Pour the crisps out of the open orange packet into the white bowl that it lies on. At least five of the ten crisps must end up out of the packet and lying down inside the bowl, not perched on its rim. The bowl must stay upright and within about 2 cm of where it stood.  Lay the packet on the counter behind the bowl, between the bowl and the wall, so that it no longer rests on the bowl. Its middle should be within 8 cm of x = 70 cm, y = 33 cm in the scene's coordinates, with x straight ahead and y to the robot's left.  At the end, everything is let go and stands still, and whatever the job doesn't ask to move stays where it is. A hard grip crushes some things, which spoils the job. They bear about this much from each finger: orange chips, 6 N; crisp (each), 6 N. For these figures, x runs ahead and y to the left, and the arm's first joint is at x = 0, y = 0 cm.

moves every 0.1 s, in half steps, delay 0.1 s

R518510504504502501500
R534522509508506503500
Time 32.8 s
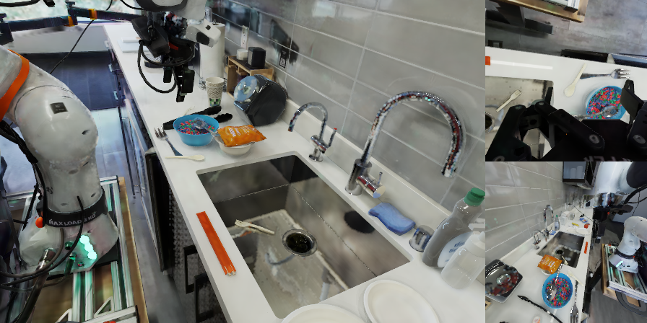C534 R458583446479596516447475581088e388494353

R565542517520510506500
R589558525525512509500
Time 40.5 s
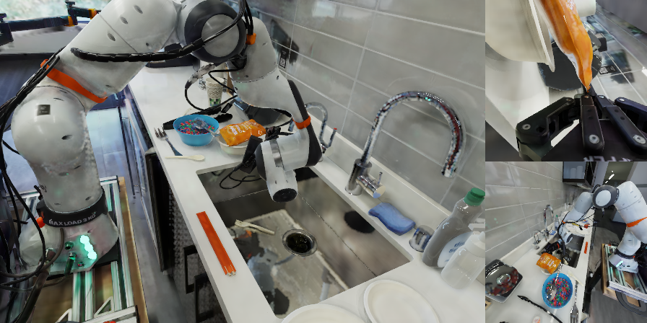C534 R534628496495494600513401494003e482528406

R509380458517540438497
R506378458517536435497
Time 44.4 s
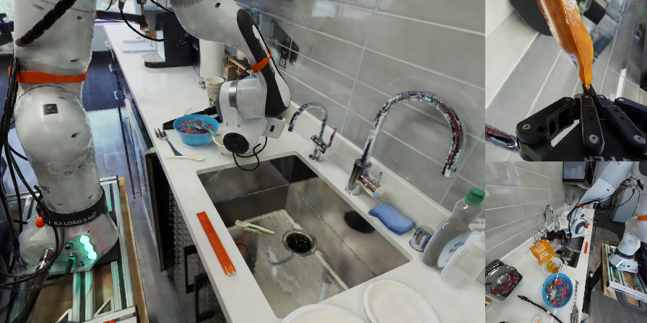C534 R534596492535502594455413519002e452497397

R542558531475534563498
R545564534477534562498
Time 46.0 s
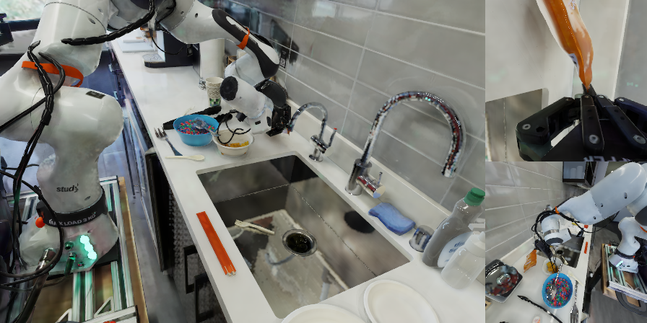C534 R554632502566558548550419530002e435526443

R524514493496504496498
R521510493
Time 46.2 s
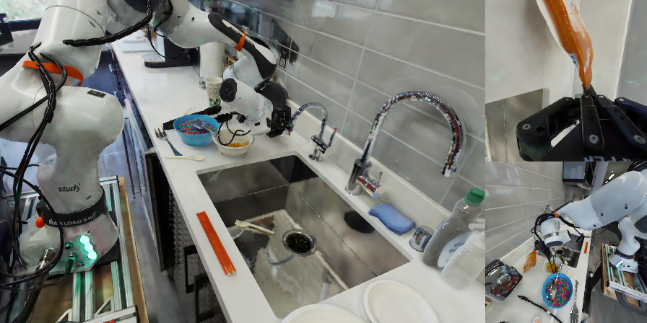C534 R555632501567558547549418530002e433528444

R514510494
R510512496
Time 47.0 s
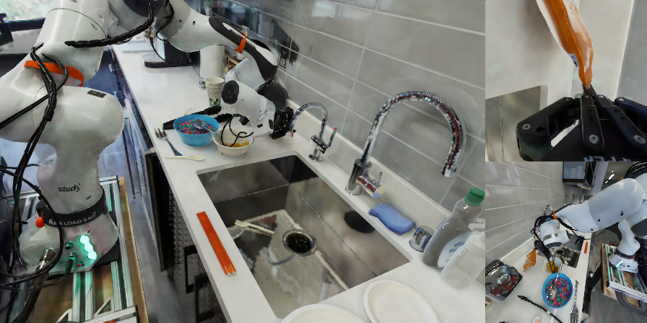C534 R558633501568557546548418530002e434531446

R496502499
R494502500
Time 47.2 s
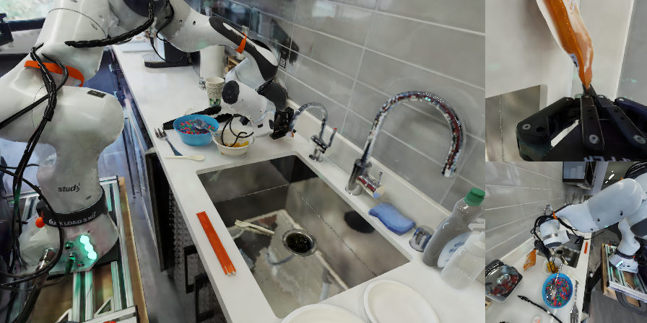C534 R558633501568557546548418530002e434531446

R494502500
R494502500
R496502499
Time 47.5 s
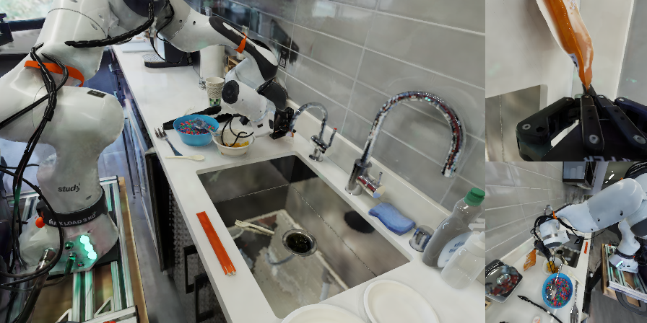C534 R558633501568557545548418530002e434531446

R496502499
R496502499
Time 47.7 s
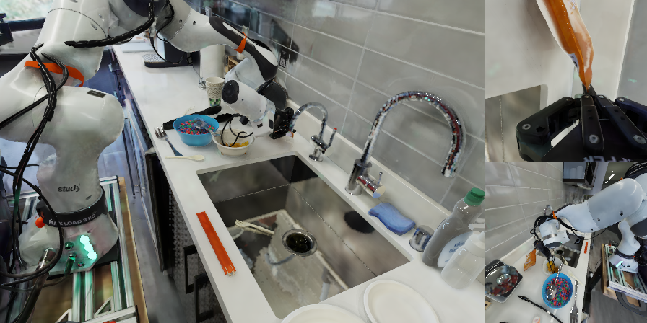C534 R558633501568557545548418530002e434531446

R497508500499498501528
R497514503499498501528
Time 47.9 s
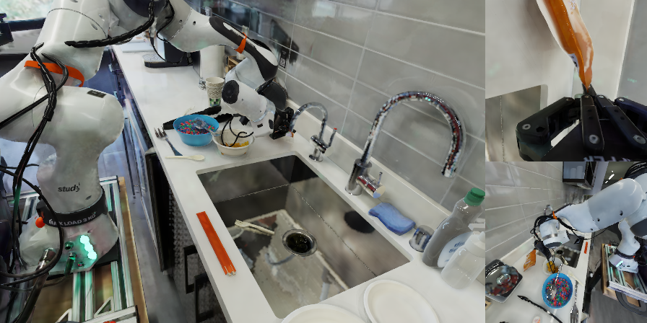C534 R558633501568557545549418530004e434531446

R497524506500498500525
R504526507500498500517e479544524
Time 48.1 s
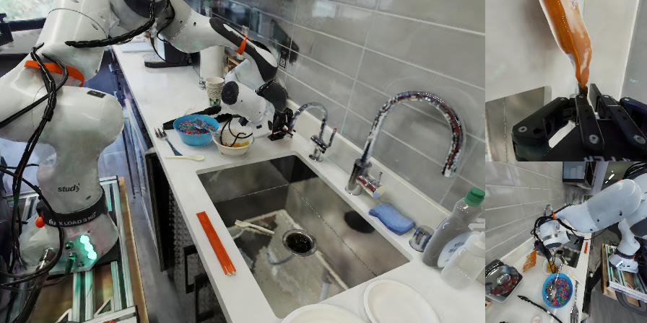C534 R557635501568558545550419531017e434532446

R508534509500498497508e473560532
R508540514
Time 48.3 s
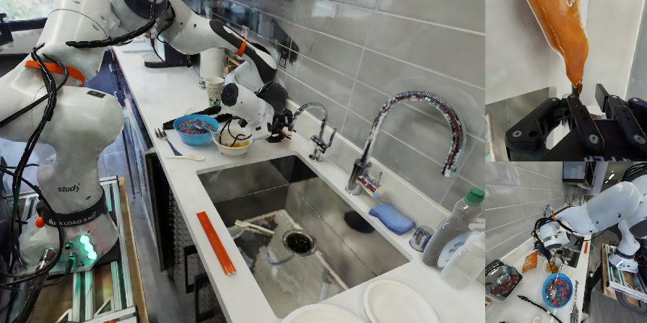C534 R557637500567559545551419531030e434533447

R508538517
R510532518501496496500e459576535
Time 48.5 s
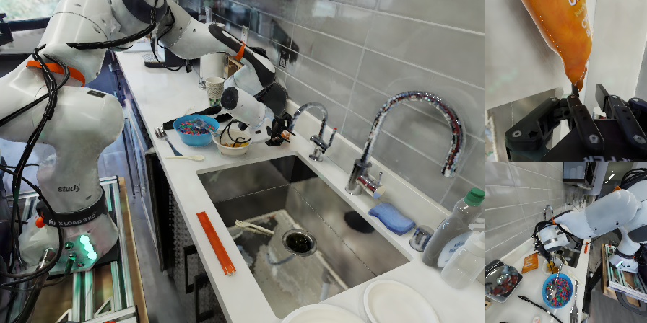C534 R556642500567560544551420531030e433536448

R511516517503498494500e456570532
R511506517503496494500
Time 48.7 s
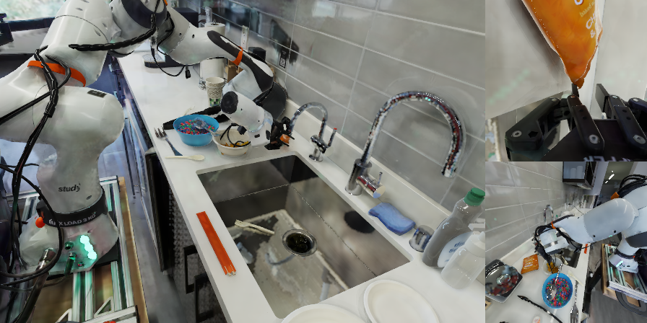C534 R556645500567560544551420531030e432540450

R498488513500494497500
R489472506497494503500e466498505
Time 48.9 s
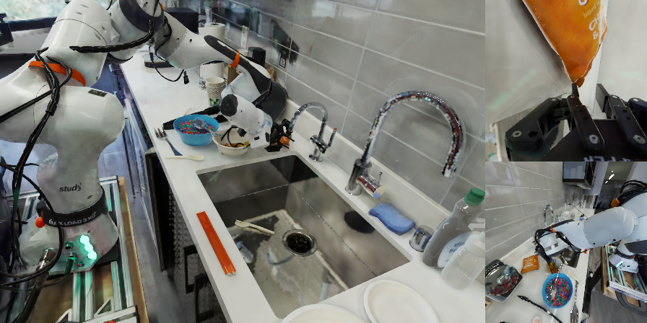C534 R556648500567560543551420532030e430544452

R479444493496496507500e466460491
R465426481496498510500
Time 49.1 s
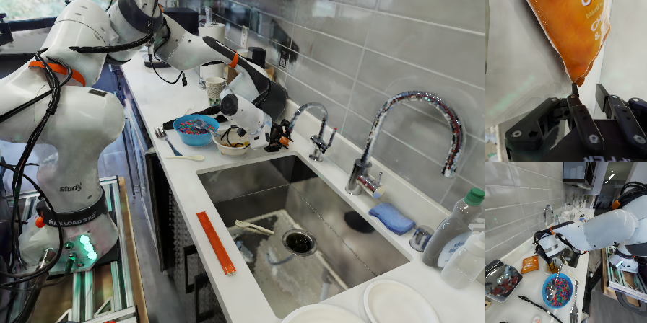C534 R556647501566561543552421533030e430544452

R449408471497498511540
R438394466499498510540
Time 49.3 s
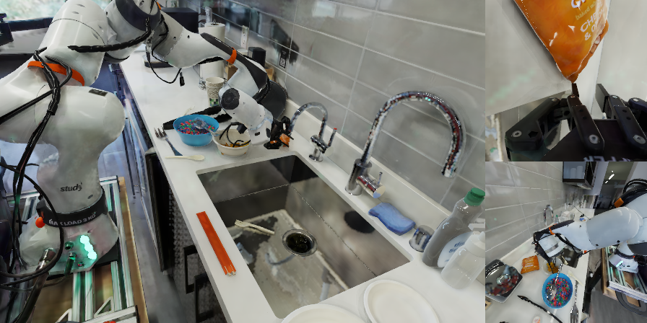C534 R555644500565563541553423535031e428541451

R439394464503498509540e457382447
R441402466504498507540
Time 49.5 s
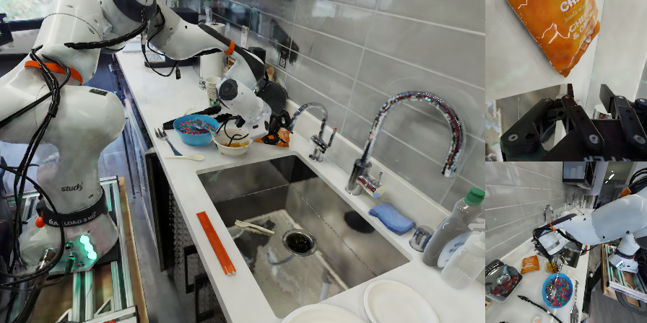C534 R552637498565565540553424537046e427535449

R449424469504498507538
R456444473504498507530
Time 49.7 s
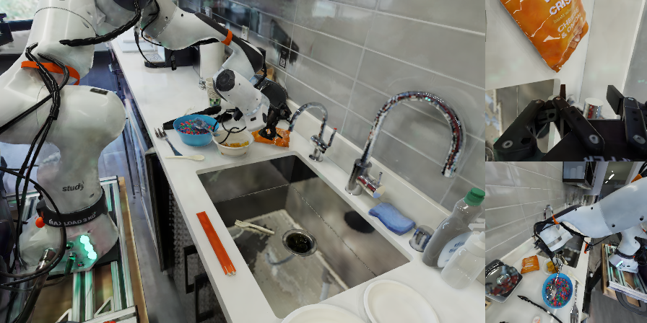C534 R549629496564565541554424536067e424527445

R466464480503498506521
R476476484501498504513
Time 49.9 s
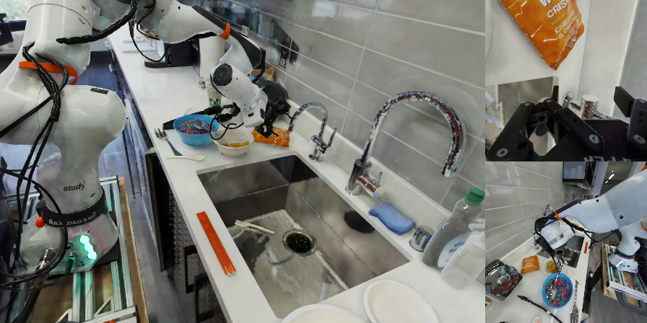C534 R547627495564565541555424536080e423525444

R482482487
R485484490
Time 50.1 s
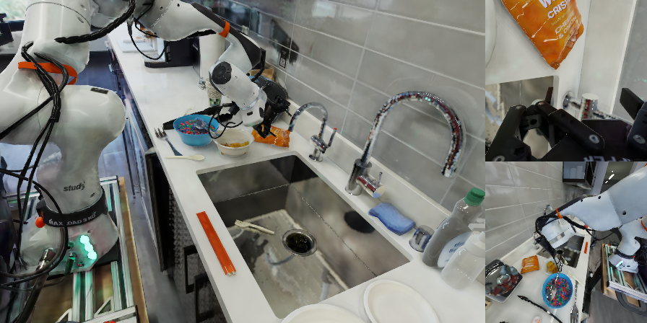C534 R547626495563566541555425536088e423523443

R486486491
R487484493
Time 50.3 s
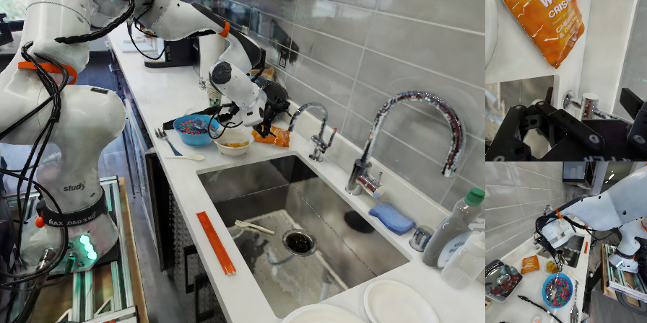C534 R546626494563566541555425537088e423523443

R487484496
R490488499
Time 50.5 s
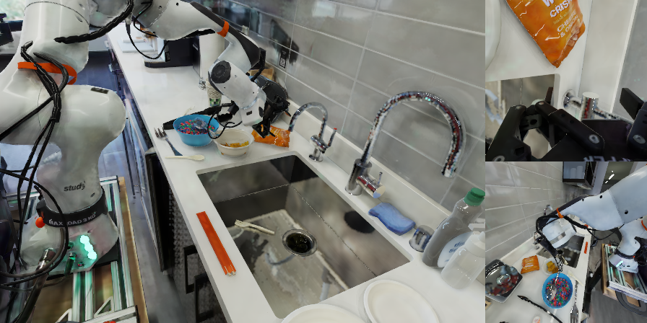C534 R546626494563566541555425537088e422522443

R494494500
hold
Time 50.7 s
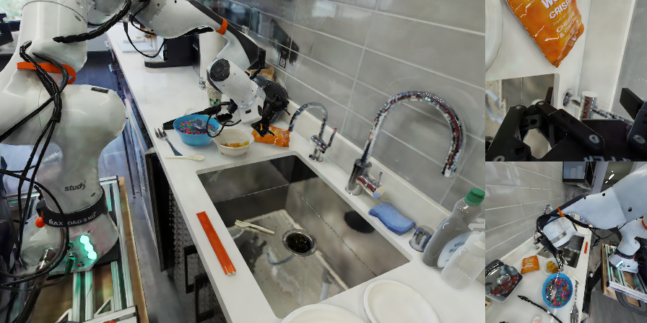C534 R545624493563566541555425536088e421521442

hold
R503502503
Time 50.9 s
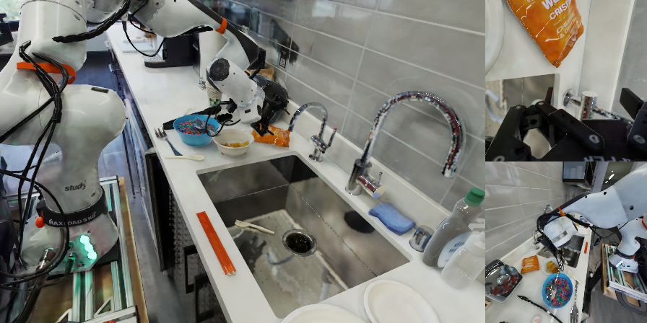C534 R544624493562566541556425536088e421521441

R504502504
R503502503
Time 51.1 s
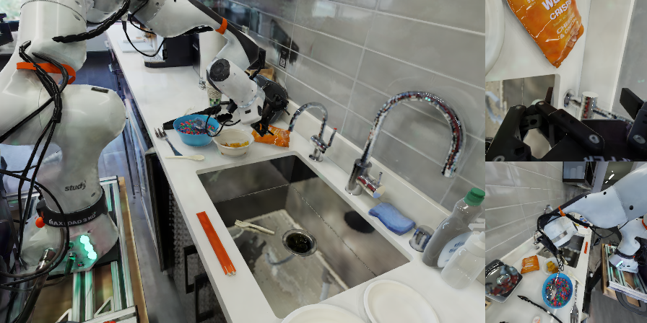C534 R544624493562566542556425536088e421521441

R504502501
R504502501
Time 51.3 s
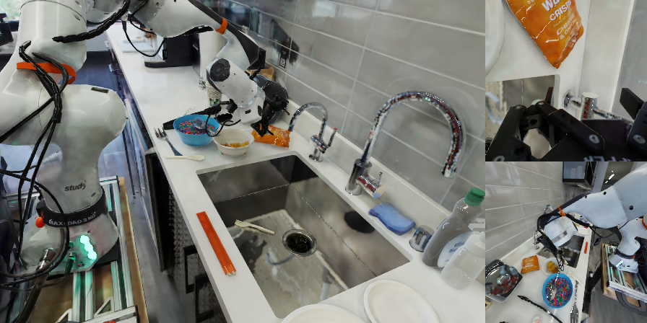C534 R544624494562566542556425536088e421521441

R504502501
R504500501
R504500501
R504500501
R504500501
R504500501
R504502501
R504502501
R504500501
R504502501
R504500501
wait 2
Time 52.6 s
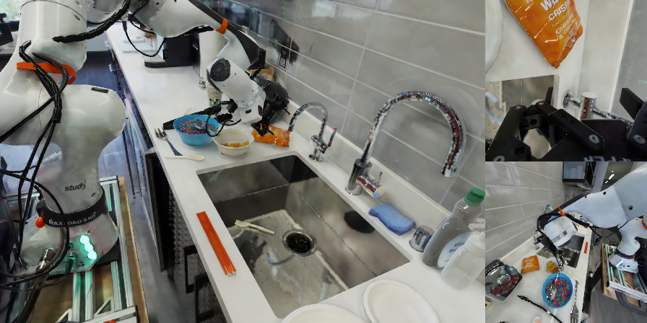C534 R545624494562566542556425536088e421521441

done
